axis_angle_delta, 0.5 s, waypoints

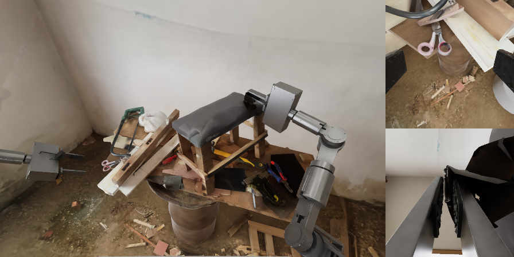R 718 -237 367, 80 60 1, 3 -2 -100, 8. L 576 492 91, 37 -67 -64, -88 -48 0, 89. Base. Head 0 40. Camera 57 2 731, 77 0 -64, 0 -100 0

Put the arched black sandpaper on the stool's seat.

right position: 0.0 0.0 -0.9; rotation: 0.15 0.48 0.86 0.3; gripper: 0.0
left position: 0.0 0.0 0.0; gripper: 8.8
base: 0.0 0.0 0.0
head: 0.0 -0.1
